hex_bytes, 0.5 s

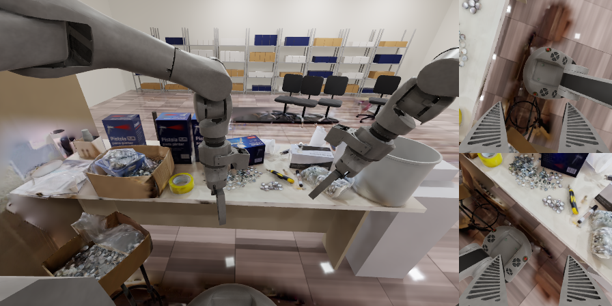R 315 412 476, -22 94 26, 76 0 65, 119. L -35 463 435, 0 100 0, 27 0 -96, 119. Base. Camera 635, 0 51 86, 100 -1 0

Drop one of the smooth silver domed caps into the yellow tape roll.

80080080080080080001A80080080080080080002F91375F824
